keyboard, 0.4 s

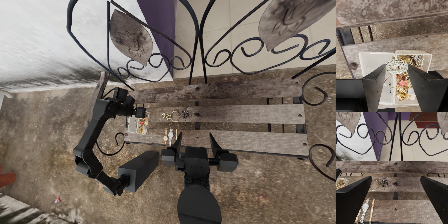R 0 344 -42, 0 61 79, 100 0 0, 86. L -362 592 63, 2 100 -2, 99 -2 -12, 36. Camera 645, -25 96 11, 97 25 0

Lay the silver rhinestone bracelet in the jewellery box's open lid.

L> a22 f4 s1 l2 x4
